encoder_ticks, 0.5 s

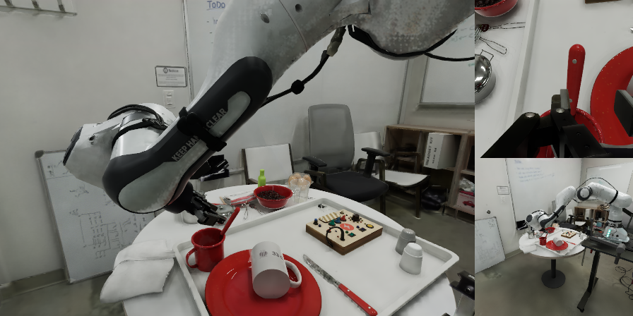R joints 31 70 15 -60 -57 91 -25, 609 286 164, 16 -76 -63, -98 -5 -19, 41. Camera 127 485 445, 85 -46 -26, -48 -87 -3
2405,2843,2221,1367,1403,3085,1758,41

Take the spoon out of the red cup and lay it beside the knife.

2405,2870,2213,1383,1384,3112,1748,40
